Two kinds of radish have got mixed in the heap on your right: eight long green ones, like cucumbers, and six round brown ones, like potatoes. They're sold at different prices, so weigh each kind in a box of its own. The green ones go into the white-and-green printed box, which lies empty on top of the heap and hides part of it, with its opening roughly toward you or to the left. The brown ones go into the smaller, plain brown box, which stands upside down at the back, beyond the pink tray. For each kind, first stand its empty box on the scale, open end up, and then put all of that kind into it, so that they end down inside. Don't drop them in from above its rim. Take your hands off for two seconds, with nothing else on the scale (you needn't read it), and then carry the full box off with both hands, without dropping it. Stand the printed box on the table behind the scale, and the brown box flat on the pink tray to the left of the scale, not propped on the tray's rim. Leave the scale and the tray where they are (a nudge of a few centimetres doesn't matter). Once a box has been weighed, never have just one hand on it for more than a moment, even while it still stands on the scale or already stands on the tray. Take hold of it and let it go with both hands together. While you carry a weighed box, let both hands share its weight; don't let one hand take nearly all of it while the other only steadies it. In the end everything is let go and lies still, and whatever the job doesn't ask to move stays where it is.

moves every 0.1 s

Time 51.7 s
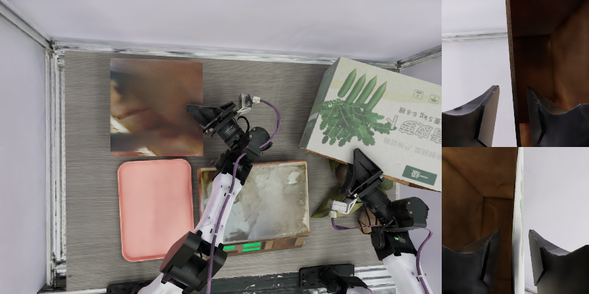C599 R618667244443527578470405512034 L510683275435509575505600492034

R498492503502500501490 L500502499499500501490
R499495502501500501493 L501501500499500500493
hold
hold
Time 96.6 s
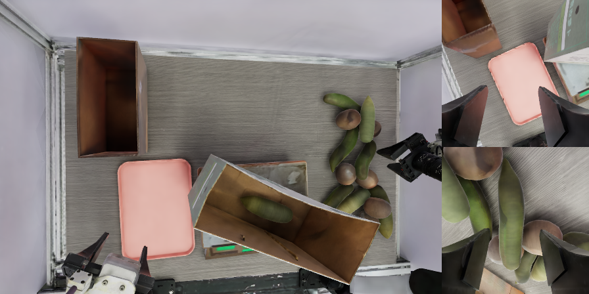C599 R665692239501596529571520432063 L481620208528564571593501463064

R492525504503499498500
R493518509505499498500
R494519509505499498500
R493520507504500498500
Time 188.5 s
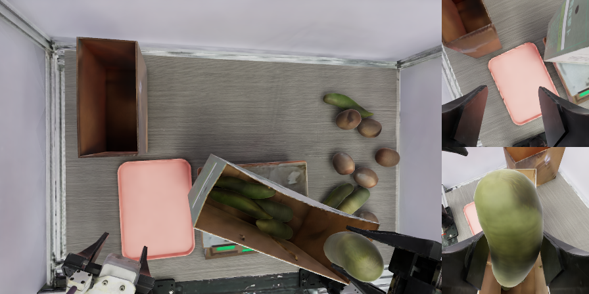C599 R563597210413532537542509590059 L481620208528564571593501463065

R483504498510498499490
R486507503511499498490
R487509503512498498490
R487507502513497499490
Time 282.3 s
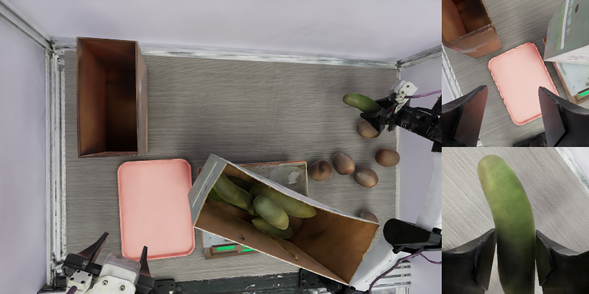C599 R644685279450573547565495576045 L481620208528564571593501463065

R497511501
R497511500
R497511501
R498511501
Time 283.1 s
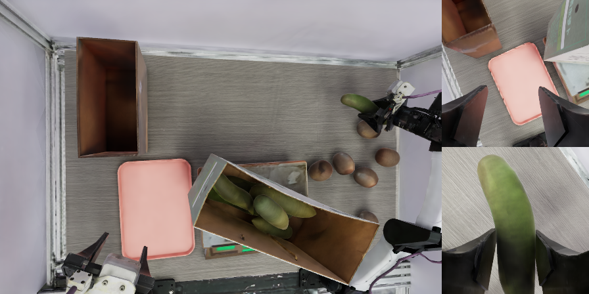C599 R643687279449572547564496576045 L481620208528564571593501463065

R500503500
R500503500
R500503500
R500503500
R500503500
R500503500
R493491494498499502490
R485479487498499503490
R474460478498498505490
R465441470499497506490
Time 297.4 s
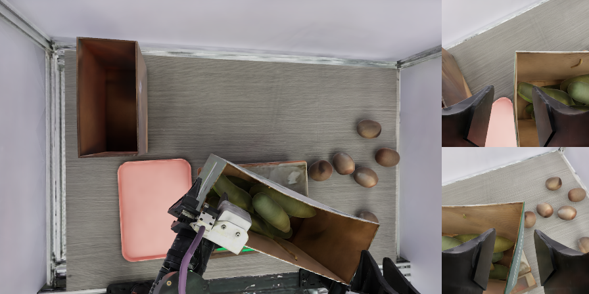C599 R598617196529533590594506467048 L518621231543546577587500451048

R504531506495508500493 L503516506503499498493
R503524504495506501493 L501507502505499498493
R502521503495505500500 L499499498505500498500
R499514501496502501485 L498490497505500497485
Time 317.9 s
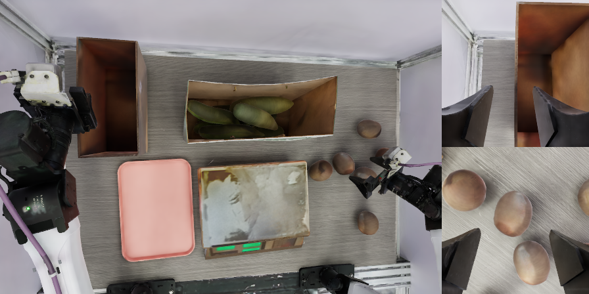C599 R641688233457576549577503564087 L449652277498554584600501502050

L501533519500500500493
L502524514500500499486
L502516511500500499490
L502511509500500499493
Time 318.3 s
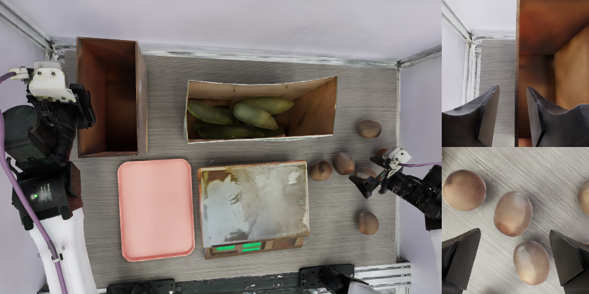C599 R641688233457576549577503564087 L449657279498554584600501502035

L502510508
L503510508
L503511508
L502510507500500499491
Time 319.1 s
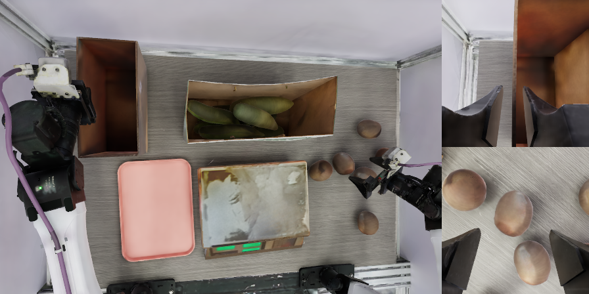C599 R641688233457576548577503564087 L450659282499554584600500502026

hold
L500500499500500500474
L500500498500500500474
L500500498500500500484
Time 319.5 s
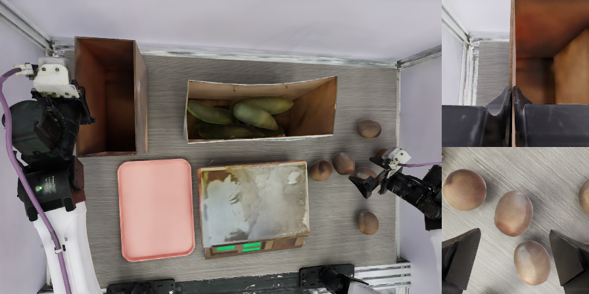C599 R641688233457576548577503564087 L450659282498553584600500502003

hold
hold
hold
L500495497
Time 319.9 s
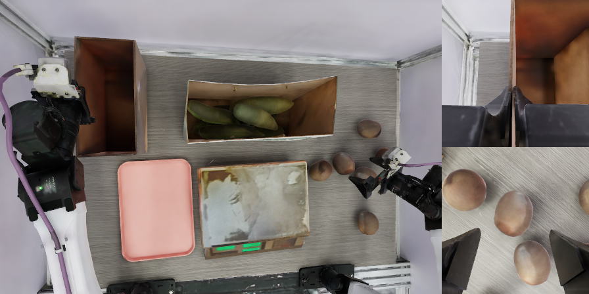C599 R641688233457576548577503564087 L450659282498553585600500502004

L499490497
L498478494
L496466492
L495454491
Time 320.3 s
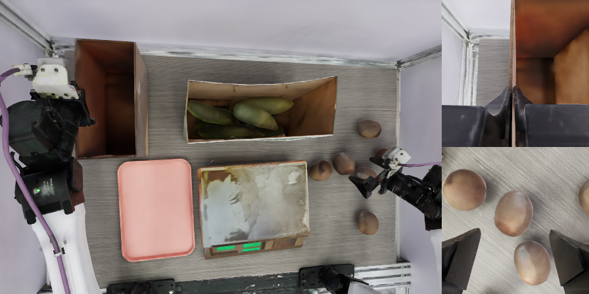C599 R641688233457576548577503564087 L450657280499555583600500502004

L494445493
L495452495
L494464494
L495481495
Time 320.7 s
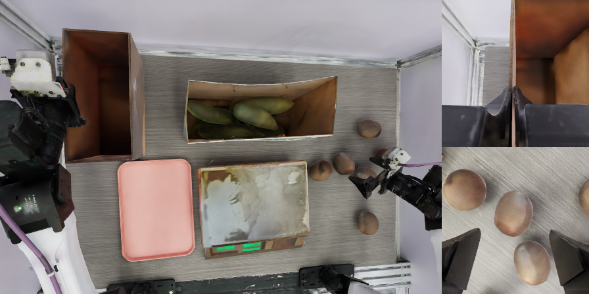C599 R641688233457576548577503564087 L449644279498553584600501502004

L496490497
L497493498
L498489500
L497484501504502500497
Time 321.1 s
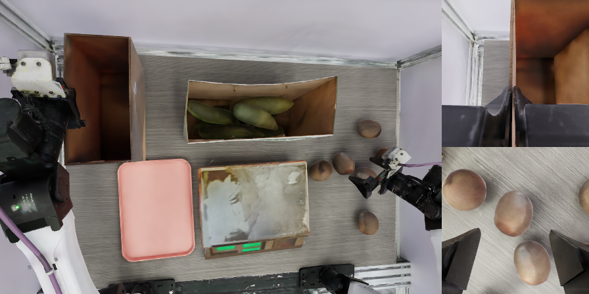C599 R641688233457576548577503564087 L449646278498557582600500502004

L497484502504502501497
L497484502504502501497
L498488502503501501497
L501494501
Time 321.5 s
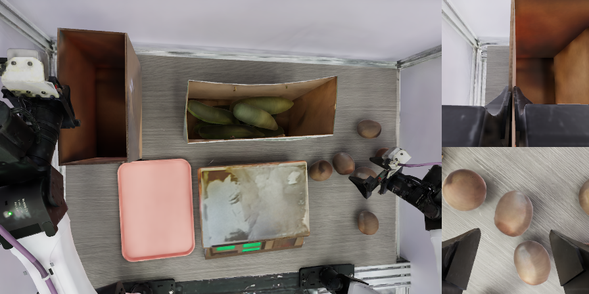C599 R641688233457576548577503564087 L448641279499554584600501501004

hold
L501503500
L501503500
hold
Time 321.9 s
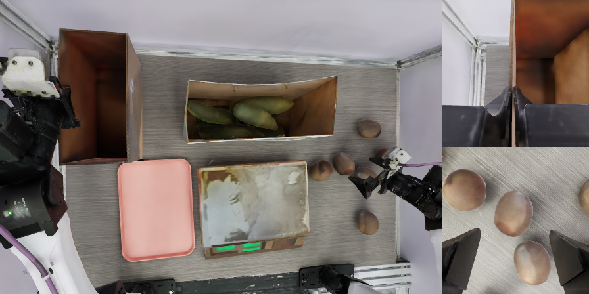C599 R641688233457576548577503564087 L448642279499554584600501501004

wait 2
L505496487498498500497
L509492475496496501497
L512489461494495502497
L514481449494493503497
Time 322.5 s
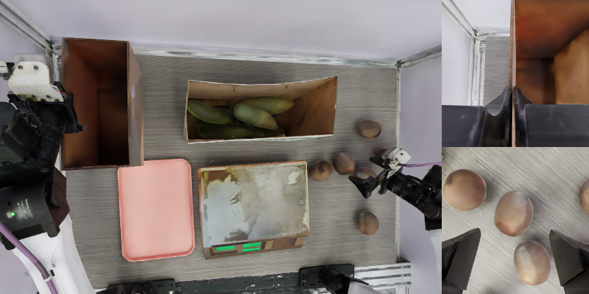C599 R641688233457576548577503564087 L449645274497559580600501503004

L518470444496493503497
L513471457499494503497
L511476458498493502497
L511486458496493502497
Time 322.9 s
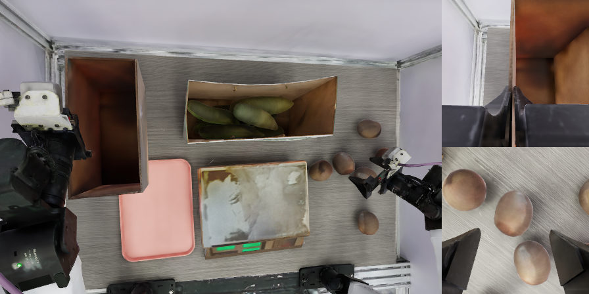C599 R641688233457576548577503564087 L454635263493559580600504505004

L513493452493492501497
L517491447493492502497
L517485445495492502497
L515483445496491502497
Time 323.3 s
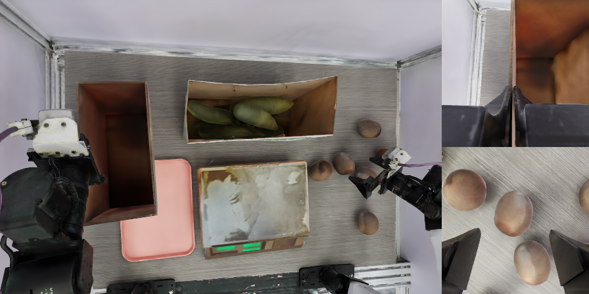C599 R641688233457576548577503564087 L460633251490563577599507508004

L514486445496491502497
L514490446496491502497
L514495447495491502497
L515496447495490502497
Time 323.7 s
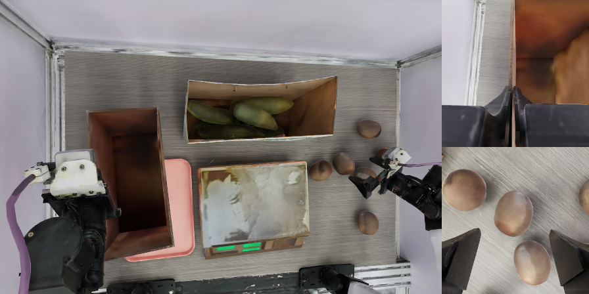C599 R641688233457576548577503564087 L467627237487564576599508511004

L515495449496490502497
L513496453496490502497
L514497455497490502497
L514498457497490502497
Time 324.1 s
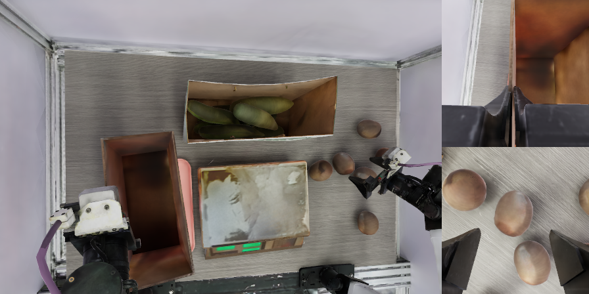C599 R641688233457576548577503564087 L475623226484564575599509513004

L518499459498489502497
L520499460499489501497
L523499465501487501497
L523499469502486500497
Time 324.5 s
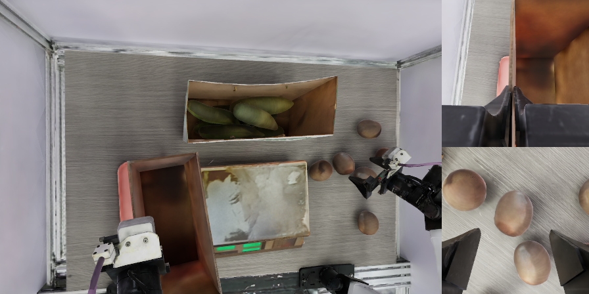C599 R641688233457576548577503564087 L487622216484565575599509514004

L525499475504485500497
L525498480505485500497
L523496485507485500497
L525498491507486500497
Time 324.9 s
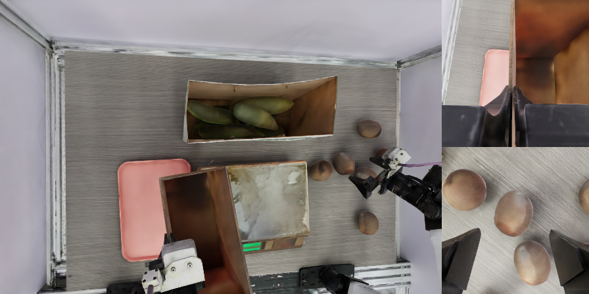C599 R641688233457576548577503564087 L500622210483563576598505517004

L526502494507487501497
L528504495507489501497
L529505496507490501497
L529504496508490501497
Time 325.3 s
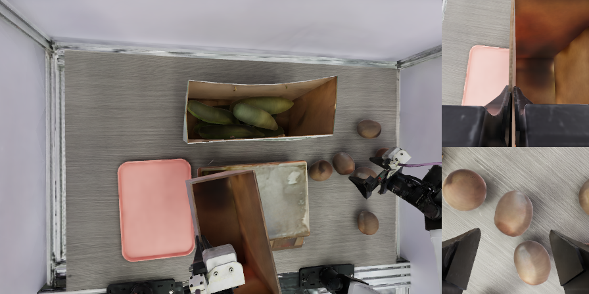C599 R641688233457576548577503564087 L514624208484561577598503519004

L516501499508490502497
L516502499508490502497
L516503499509491502497
L511500499509492503497
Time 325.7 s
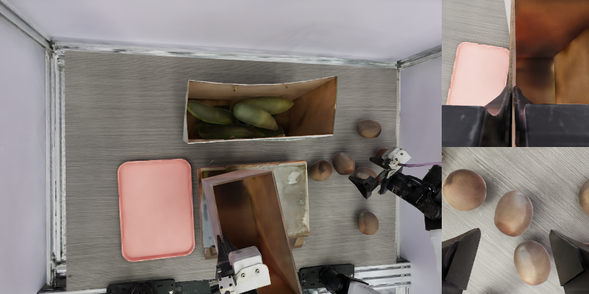C599 R641688233457576548577503564087 L524627206484560579598500521004

L514504499508493503497
L510504501508493503497
L507503503508493504497
L503506503508495504497
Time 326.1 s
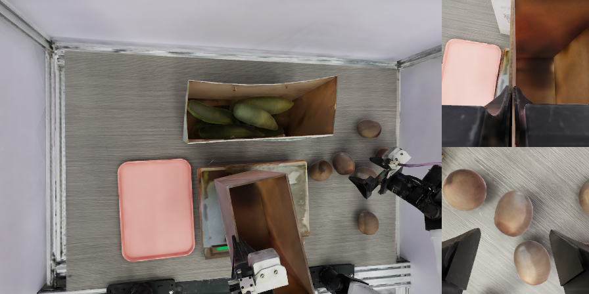C599 R641688233457576548577503564087 L531630205484559579598498521004

L498508504507495505497
L493508505507495505497
L490505504507495504497
L489501503508495503497
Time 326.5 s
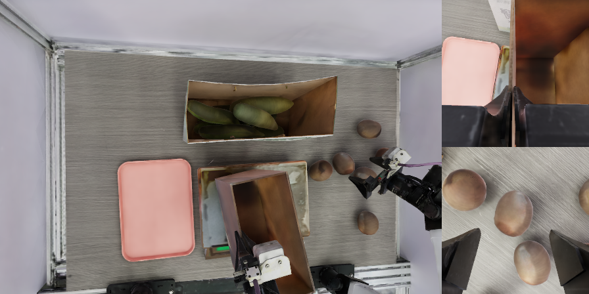C599 R641688233457576548577503564087 L533635205483559579598501521004

L487499502508495503497
L487501502507495503497
L486503503506495505497
L486504503505495505497
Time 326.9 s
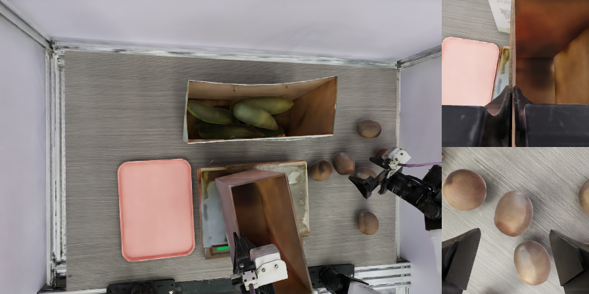C599 R641688233457576548577503564087 L533635204484558580598499520004

L486504503505495506497
L487504503505495506497
L488504504505495506497
L488504504505495507497
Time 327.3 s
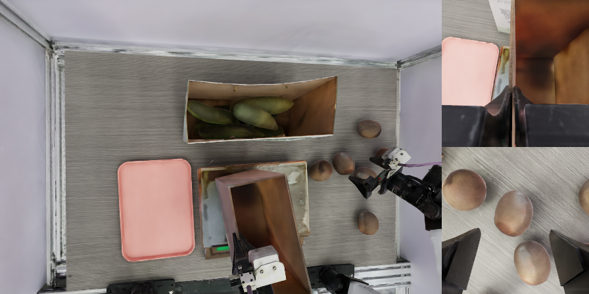C599 R641688233457576548577503564087 L532635204484558580598498520004

L488504504504495507497
L489503504504495507497
L489503504504495506497
L489503504503495506497
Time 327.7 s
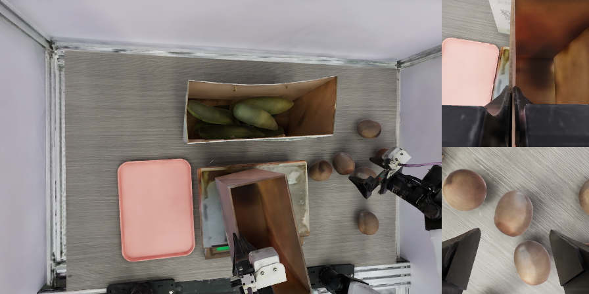C599 R641688233457576548577503564087 L533636204483556581598498521004

L489502504503496506497
L490502503502497506497
L491501502501498505497
L493501501500499504497
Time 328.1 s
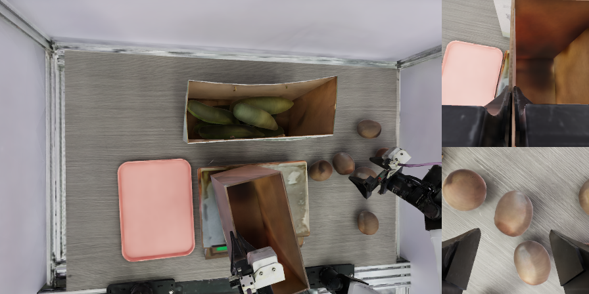C599 R641688233457576548577503564087 L531636205480553582597501524004

L495500500
L497500500
L497500500
L497500500
L497500500
L497500500
L498500500
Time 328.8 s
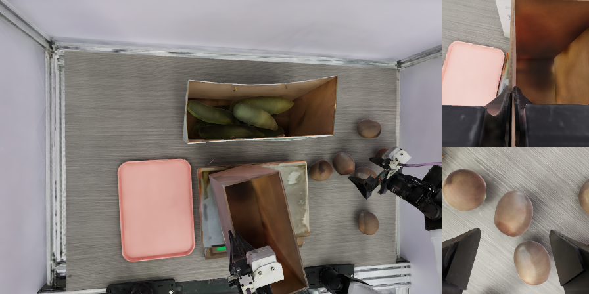C599 R641688233457576548577503564087 L530636205479553582597501524004

hold
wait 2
R497510501 L500500500500500501540
R494521503 L501500500500500500540
R493530504 L502492492500500500535
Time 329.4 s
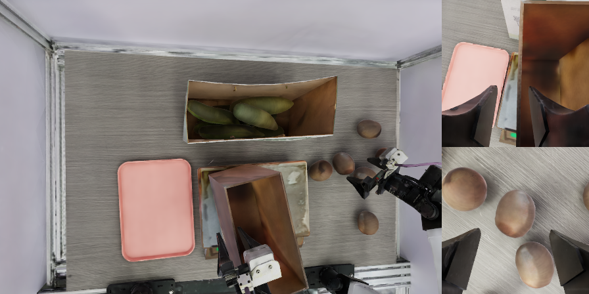C599 R640691232456576548577504564087 L528636205476553581597505526042

R494533507 L507484483500501498505
R498528509 L512474474502505496500
R500523510 L514468466504509493500
R501516510503500498500 L512469465504510493500
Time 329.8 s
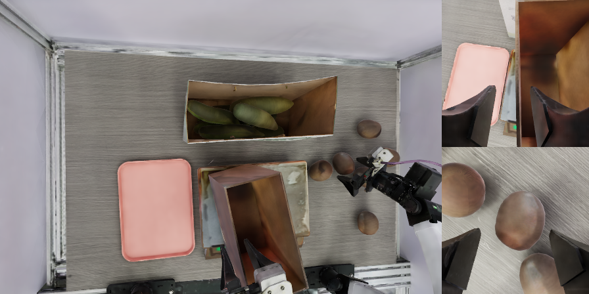C599 R639700233455576547577506564087 L531630199480552583598506520045

R501515509503500498500 L503466470501513491500
R500517508 L493461475499516489500
R500517506 L477467486494516491500
R500516505 L468473493489517492500
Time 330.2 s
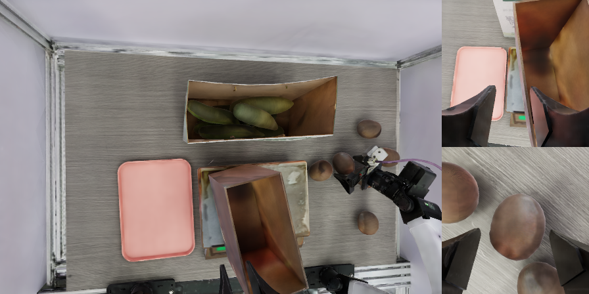C599 R638704234455576548577505564087 L527622194490553584599504509045

R500510505 L478482497490513492500
R500507505 L483490501490514493511
R500506504 L489495503490515494511
R500507503 L485496507489515494508
